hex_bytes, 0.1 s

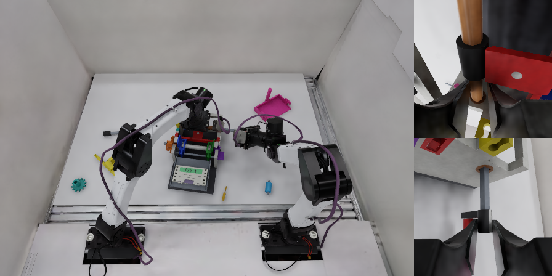R 131 863 564, -78 38 50, 11 -70 70, 18. L -71 860 595, 9 95 29, -14 30 -95, 24. Camera 946, 0 85 53, 100 0 0

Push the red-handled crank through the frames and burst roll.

80D7FF812800800800FFF800800800800800800C0E
